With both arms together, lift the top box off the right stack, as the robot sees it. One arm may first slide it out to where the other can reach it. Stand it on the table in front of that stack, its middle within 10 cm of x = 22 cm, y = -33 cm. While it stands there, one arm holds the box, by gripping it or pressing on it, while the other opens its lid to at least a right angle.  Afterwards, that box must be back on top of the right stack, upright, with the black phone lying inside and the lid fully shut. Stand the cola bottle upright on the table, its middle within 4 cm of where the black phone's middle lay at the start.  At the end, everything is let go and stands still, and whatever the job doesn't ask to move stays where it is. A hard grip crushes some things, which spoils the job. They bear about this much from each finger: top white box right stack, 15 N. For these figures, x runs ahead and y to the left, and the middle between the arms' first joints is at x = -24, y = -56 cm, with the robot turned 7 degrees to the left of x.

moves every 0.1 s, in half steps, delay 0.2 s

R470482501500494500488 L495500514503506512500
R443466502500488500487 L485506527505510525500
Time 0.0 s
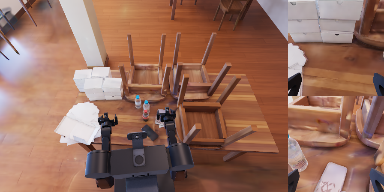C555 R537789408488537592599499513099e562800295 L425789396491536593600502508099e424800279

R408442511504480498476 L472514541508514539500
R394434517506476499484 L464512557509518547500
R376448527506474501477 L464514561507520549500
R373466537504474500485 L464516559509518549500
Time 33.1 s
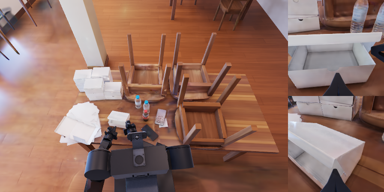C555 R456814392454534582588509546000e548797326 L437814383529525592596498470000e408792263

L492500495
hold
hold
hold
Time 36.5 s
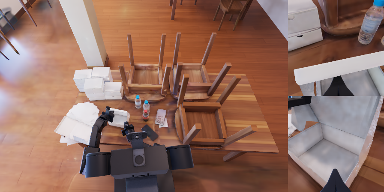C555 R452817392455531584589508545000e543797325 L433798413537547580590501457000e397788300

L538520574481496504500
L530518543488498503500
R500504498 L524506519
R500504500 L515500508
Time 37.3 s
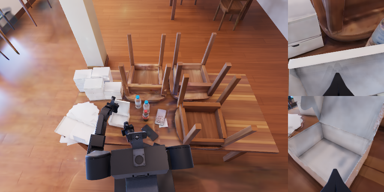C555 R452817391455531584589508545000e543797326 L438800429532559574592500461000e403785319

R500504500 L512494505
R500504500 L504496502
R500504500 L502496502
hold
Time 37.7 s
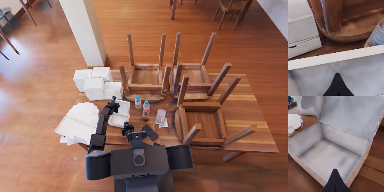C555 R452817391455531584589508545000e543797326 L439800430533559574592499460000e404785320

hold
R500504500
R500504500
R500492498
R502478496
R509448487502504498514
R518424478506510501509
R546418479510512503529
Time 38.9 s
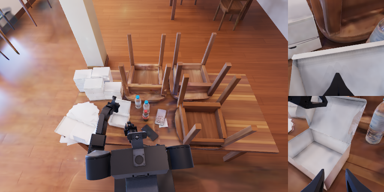C555 R464806387466534588594504534035e549797325 L440799430533559574592499460000e404785320

R607470493506516501525
R612470504508516501533e573494459
R608474509508516501522e571490459
R592492526506512503514
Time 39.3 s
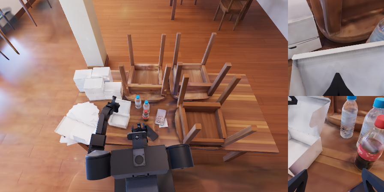C555 R485805385476534591597501525081e564796320 L440799430533559574592499460000e404785320

R568500541506506503500
R541494534
R516486518
R501484508
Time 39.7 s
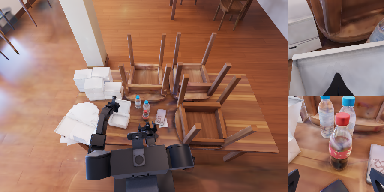C555 R500806389482532593598500519099e574794315 L440799430533559574592499460000e404785320

R501484506
R501484508
R501482508
R501484506
R501488506
R499488506
R500490504
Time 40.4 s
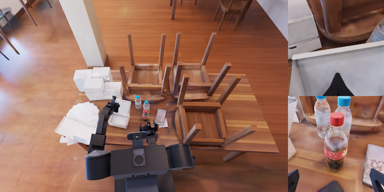C555 R502806389483532593598500518099e575794315 L440799430533559574592499460000e404785320

R500494502
hold
hold
hold
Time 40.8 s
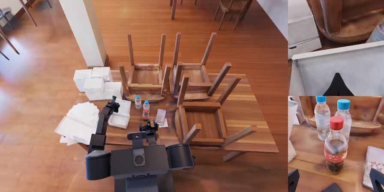C555 R502805390483531593598500518099e575794316 L440799430533559574592499460000e404785320

R498510524500506500500
R493520546500514500500
R489532567498518500500
R487538569498518500500
R497542570498514496500 L491490467496512502500
R499542566496508496500 L483480434494522503500
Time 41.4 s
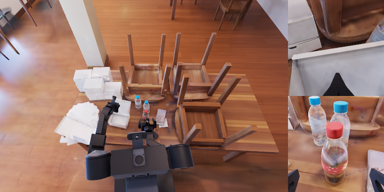C555 R500807399490529595599501510099e568795320 L440799430533559574592499460000e403785320

R500538560496506496500 L467468414495528510514
R500534556496506498500 L462478400491532513508
R497526532496504500481 L500488407490536515524
R501514510498502498481e486504497 L533490417492538517517
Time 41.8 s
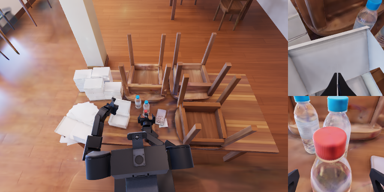C555 R500813412496529595600500504099e562795325 L440794418545563563583498444005e397783316

R500512498498500500461 L560496422492542517532
R501512494498502500471 L562496424492542517523
R497516490496500500485 L556496429492540517532
R497516490496500500495 L553494433492542517521
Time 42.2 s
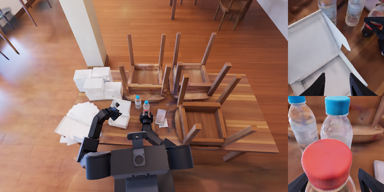C555 R500813416497529596600501503061e559795327 L449793401553572544564501423039e391780314

R501492486496502500495 L552494445494542515526
R504468484496506500495 L551502455498542516517e475452550
R526456479500508500505 L552510461496542516519e480446560
R539446476506506501500 L542516466498544520512
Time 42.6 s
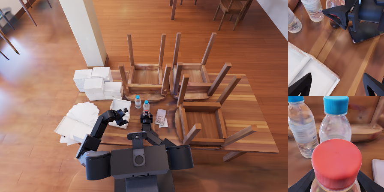C555 R501813416500532595600500500056e560795327 L463793388556580523537501407074e390777320

R573462471506510501500 L542522478498542516513
R594482468504512500500 L552530485497542512508e523460573
R598490462502512500500 L561530492497542510507e532454582
R602484466504512500500 L544532501499542514500
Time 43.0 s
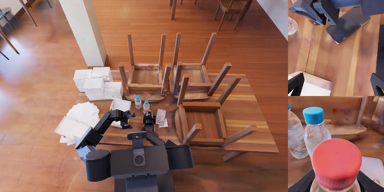C555 R510807410506533594600500494056e565794324 L473796382551586506505504400094e391769332

R602478470506514501500 L548538507497540512500
R602480470504514502500e556490442 L553542510499540512500
R585486473502510502500e548490447 L551542515501540510500e573470568
R575486476502510502500 L549540515499540510500e578470562
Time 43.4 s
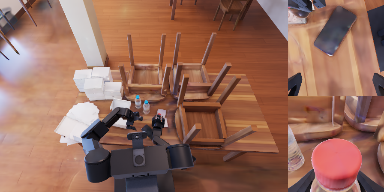C555 R530807403516531594599499484056e577793315 L484802381543590490471504404098e401762347

R539484490504506500500 L538546518501540514500
R516480500 L549550515499538510500
R502486502 L549558509495530508500
R502486502 L548564507494524503500e581478531
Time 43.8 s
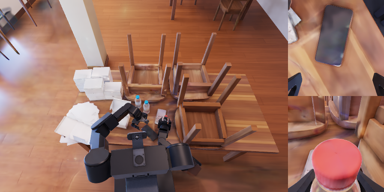C555 R541807399521532592598499478056e583792307 L494810383530594482440503420098e418758358

R502486502 L521572496492514501500e543464529
R502488502 L500570500
R502490502 L482552500499500506500
R502494502 L485524492495498506500
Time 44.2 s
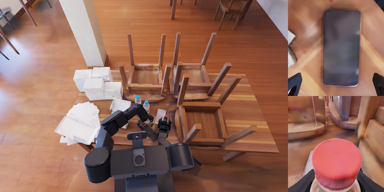C555 R541806399521531593598499479056e583792307 L503823385526593476429502430098e432756364

R502496502 L496504496
L499502494
L499502494
L501502494
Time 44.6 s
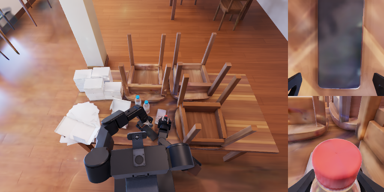C555 R541805399520531593598500479056e584792307 L501828385523594476429500430098e433755364

hold
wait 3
L496508500
L496512496
L494516495
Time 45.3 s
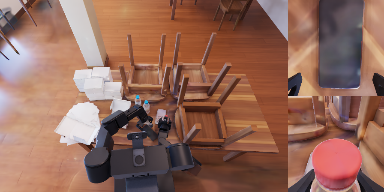C555 R541805399521531593598500478056e584792307 L501827385524594476429500430098e433755364

L495520491e497484508
L493520491e499480510
L478522500501504506500
L484510518
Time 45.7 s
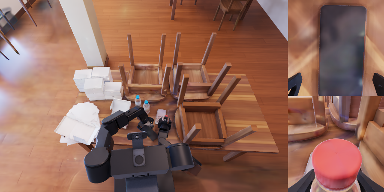C555 R541805399521531593598500478056e584792307 L503830381526593473429500430098e434755365

L483512512
L485516507
L489518505
L490518503e507486509
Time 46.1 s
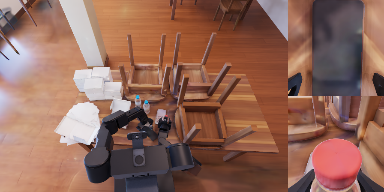C555 R541805399521531593598500478055e584792307 L502832382526593473429500430098e435753366

L492518501e507484509
L487514509503502506500
L491514511504500504500
L500500500500500500500
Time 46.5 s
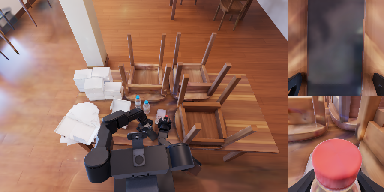C555 R541805399521531593598500478055e584792307 L502835381527592472429499430098e436752366

L500500500
L498498502
hold
L495500506504500502492
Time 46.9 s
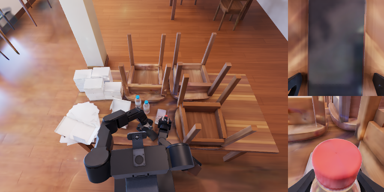C555 R541805399521531593598500478055e584792307 L502835381527592472429499430098e436752366

L491498511508502505492
L493498507506502503485
L496498504504502502485
L496498504502500502485
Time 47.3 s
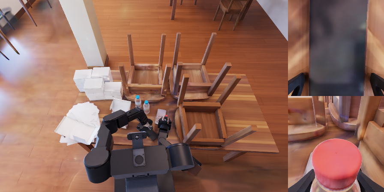C555 R541805399521531593598500478055e584792307 L502835383525593474429500429088e436752366

L496498502502500500485
L498498502500500500487
L496500500500500500492
L496500504502500500492
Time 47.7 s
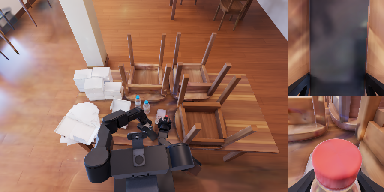C555 R541805399521531593598500478055e584792307 L501835383524594475429500430073e436752366

L496492502500500500492
L496486502
L500450502
L501418506
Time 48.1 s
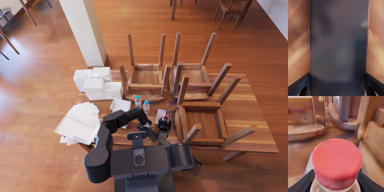C555 R541805399521531593598500478055e584792307 L501835383524594475429499430073e435751367

L478398514504494496490e437458509
L450398515506484499490e413446507
L401426520511478507490
L382450510507474509490
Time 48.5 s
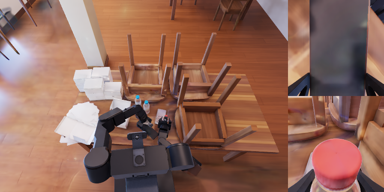C555 R541805399521531593598500478055e584792307 L499819382526593474432498427073e427747367

L384458498505474509490
L394452499507474507490
L396448499507474507490
L392448499505474507490
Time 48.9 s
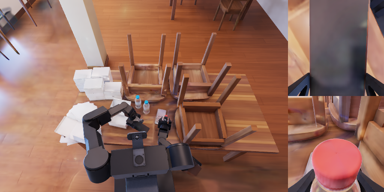C555 R541805399521531593598500478055e584792307 L477809384524596484449498414073e404738362

L389456506507476509490
L390458517507476511490
L402470530507480513490
L409480545508486515490
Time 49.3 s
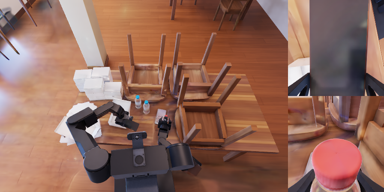C555 R541805399521531593598500478055e584792307 L455800385521597492467499406073e386729354

L421496560506490519490
L418506576506492521490
L428508577506494521490e520500518
L448508573506496517490
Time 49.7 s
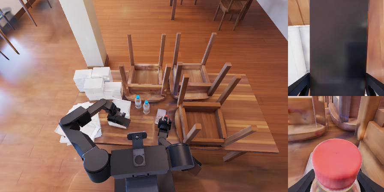C555 R541805399521531593598500478055e584792307 L437798393510599497474500404073e381724351

L487504549505498507490
L506502517
L510502503
L512502501
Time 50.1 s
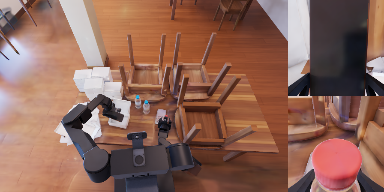C555 R541805399521531593598500478055e584792307 L426799404499600501476501403073e383724353

L510502501
L512502501
L512502501
L510500501
hold
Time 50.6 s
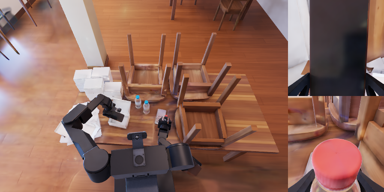C555 R541805399521531593598500478055e584792307 L426799404499600501476501403073e384724353

hold
hold
R473500487500492500500 L500500500500500500506
R447502472500486500500
R418506457498480502500 L505520509500498500500
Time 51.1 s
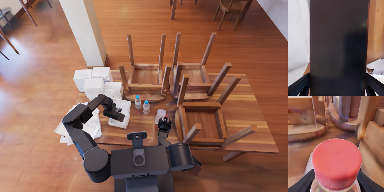C555 R541805399521531593598500479055e583792307 L427799404499600501476501403073e384724354

R401514447496476502500 L510540517500494500500
R391512446498474504500 L510556515
R391508446498474504500 L504564502
R403508448498476502500 L500558498
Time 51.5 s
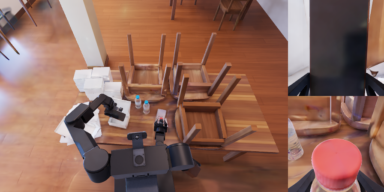C555 R528806393509530595600499491055e581793306 L429802407500600502477502403073e386726355

R407510450498478502500e460518476 L504550500e517520508
R437524465498486502500e467516472 L514548499e519518510
R464544478496494504500 L513548495
R487546491 L507552493496500500500
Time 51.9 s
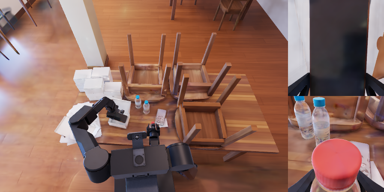C555 R511806385495529596600499506055e576795303 L431813408501600502478502402073e390732356

R493540491 L499552492496500498500
R491530491 L494548495496498498500
R489526491 L492548495498498498500
R491522493 L494548497498500498500
